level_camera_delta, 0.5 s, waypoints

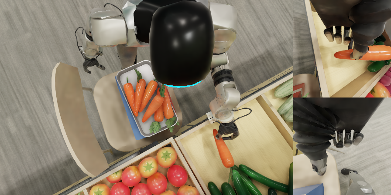R -233 1014 256, 57 78 -24, 82 -57 9, 72, tips -17 -65 142, -16 -158 135, 5 -90 98, 16 -93 90, 31 -98 80. L 265 823 -58, -44 60 -67, 84 53 -8, 18, tips -12 93 134, -14 123 131, -3 95 93, 11 100 86, 25 101 78. Camera 1159, 0 99 11, 100 0 0

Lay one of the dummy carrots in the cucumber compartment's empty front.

R500500500 L518547499542462490494t500500500i500501500
